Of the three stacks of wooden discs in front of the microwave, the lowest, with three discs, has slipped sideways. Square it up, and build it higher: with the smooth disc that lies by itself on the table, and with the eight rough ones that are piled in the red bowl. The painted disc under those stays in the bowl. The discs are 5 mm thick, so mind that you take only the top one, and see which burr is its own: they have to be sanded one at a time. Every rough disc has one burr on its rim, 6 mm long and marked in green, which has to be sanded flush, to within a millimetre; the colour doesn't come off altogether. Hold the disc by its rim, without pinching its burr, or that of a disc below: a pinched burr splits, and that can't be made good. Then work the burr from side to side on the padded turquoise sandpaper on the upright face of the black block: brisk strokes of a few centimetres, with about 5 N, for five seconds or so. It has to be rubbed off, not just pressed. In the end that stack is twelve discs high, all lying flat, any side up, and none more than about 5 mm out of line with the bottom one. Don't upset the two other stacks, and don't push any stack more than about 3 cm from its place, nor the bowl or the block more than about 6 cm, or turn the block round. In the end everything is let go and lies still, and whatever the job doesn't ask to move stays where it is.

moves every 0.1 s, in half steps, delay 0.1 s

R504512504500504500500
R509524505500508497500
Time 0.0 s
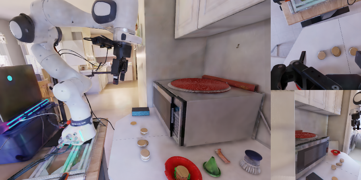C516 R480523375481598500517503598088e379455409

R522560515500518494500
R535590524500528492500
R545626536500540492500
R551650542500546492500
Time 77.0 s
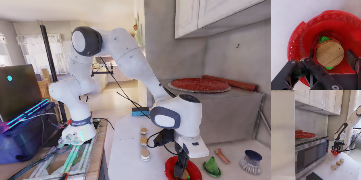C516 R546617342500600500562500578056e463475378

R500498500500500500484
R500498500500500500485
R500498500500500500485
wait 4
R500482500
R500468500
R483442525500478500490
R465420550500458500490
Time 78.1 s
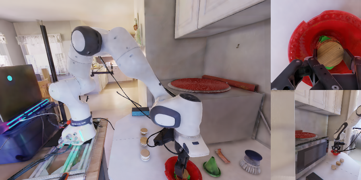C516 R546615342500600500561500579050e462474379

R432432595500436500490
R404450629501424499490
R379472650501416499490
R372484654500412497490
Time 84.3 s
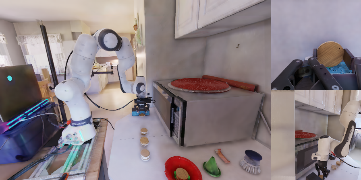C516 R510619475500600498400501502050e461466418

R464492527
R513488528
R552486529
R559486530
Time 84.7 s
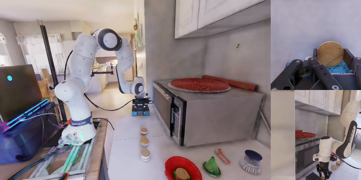C516 R507620475499600498400499501050e460466418

R521488530
R474492531
R435494533
R426494533
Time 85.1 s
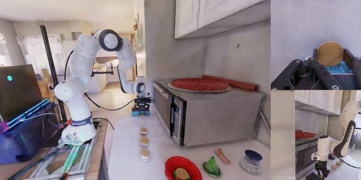C516 R510619476500600498400500502050e461466418

R463492531
R508488532
R549486532
R557486533
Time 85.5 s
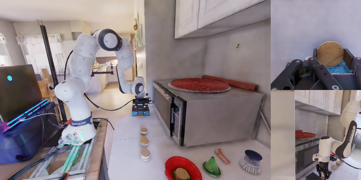C516 R507620476499600498400499502050e461466418

R523488534
R476492535506498500490
R436492534506498500490
R431492534506498500490
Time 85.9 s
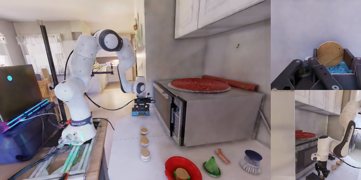C516 R510619476500600498400500502050e461467418

R463492534506496500490
R508488532506496500490
R548488533506498500490
R557488533506498500490
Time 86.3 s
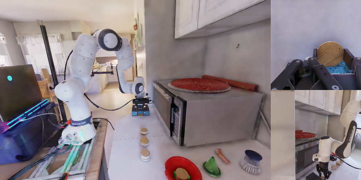C516 R507620476499600498400499502050e461466419

R523488534506498500490
R484490535507498501490
R455492534507498501490
R441492535507498501490
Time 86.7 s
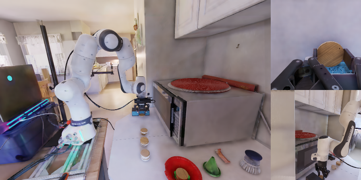C516 R510619476500600497400500502050e461467418

R431490534507498501490
R448490533506498500490
R467488533506496500490
R484486532506496500490
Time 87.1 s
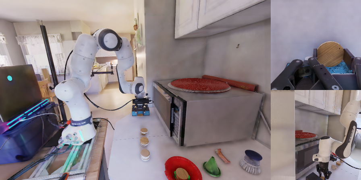C516 R506620476499600498400499502050e461466418

R493486531506496500490
R499486531506496500490
R504486531506496500490
R510486531506496500490
R511486529506496500490
R511486529506496500490
R511486529506498500490
R511486529506498500490
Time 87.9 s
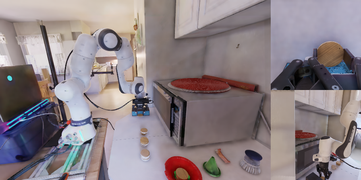C516 R506620476499600498400499502050e461466419

R511486529506498500490
R500500500500500500490
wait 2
R497498506
R497498506
R497498506
R497498506
R497498506
R497498506
R497498506
R497498506
R499498504
R499498504
R499498504
R499498504
hold
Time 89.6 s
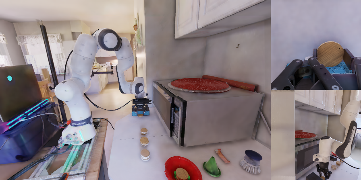C516 R506620475499600498400499502050e460466418

R498494490503500500490
R499488477506500500490
R501478433507518498490
R501468392506536500490
R503462340501560499490
R501462300497574500490
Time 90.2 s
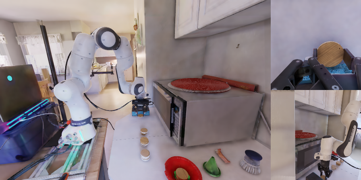C516 R507619470499600502401499512050e459464415

R496464282496584499490
R490464277496590499490
R488466280494592500490
R486466281494594500490
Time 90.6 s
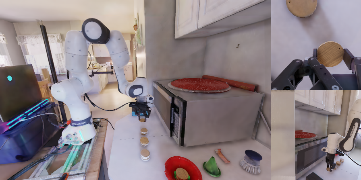C516 R510615443499600503413498550050e450458407

R487468287494592500490
R487468292494592500490
R484476320494580500490
R481484347496570502490
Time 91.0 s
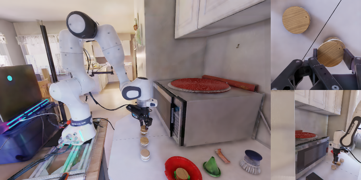C516 R511611413501600502444499583050e442455403

R477504392497552503490
R476522429499538504490
R478530458499524504490
R480536474500514503490
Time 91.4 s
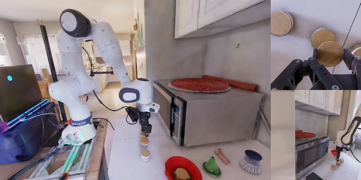C516 R511610398502600501466500594050e440454400

R482536484500508503490
R484532485500506503490
R484526485499504504490
R487520485
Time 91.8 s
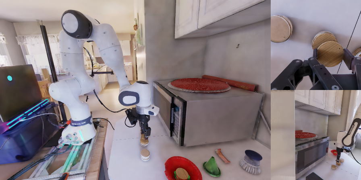C516 R510614398502600501469500595050e443456398

R489514482
R492510482
R491510481
R491510481
